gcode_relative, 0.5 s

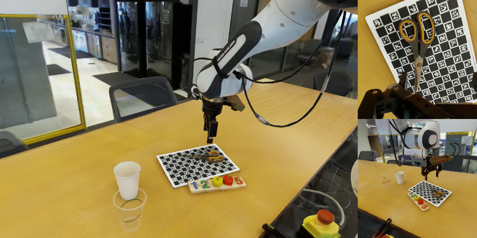R 556 -240 138, 6 -3 -100, -71 70 -6, 88. Camera 105 450 593, 60 -68 -42, -74 -68 4

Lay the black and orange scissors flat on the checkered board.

M2
